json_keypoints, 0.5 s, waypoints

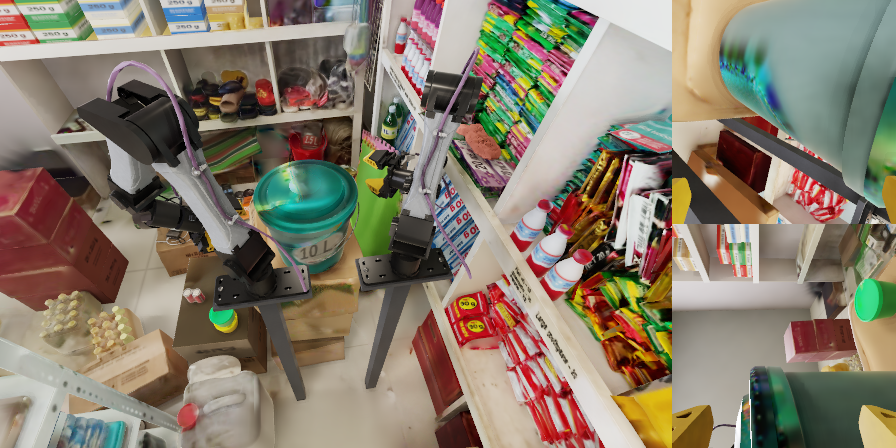R 315 -147 47, 67 73 -17, -9 -14 -99, 70. L 178 235 26, 25 -70 -67, 23 -63 74, 93. Camera -373 54 638, 64 -10 -76, -15 -99 0
{"right": {"points": [235.3, -234.0, 66.6, 319.7, -140.7, 91.3, 311.1, -153.1, 2.1]}, "left": {"points": [147.6, 318.9, 106.4, 190.8, 199.5, 68.4, 164.6, 270.2, -15.8]}}

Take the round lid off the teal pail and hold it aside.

{"right": {"points": [217.3, -228.8, 62.7, 295.6, -132.9, 95.8, 288.9, -138.8, 6.2]}, "left": {"points": [147.1, 318.3, 106.8, 190.2, 198.6, 69.2, 163.6, 268.9, -15.2]}}
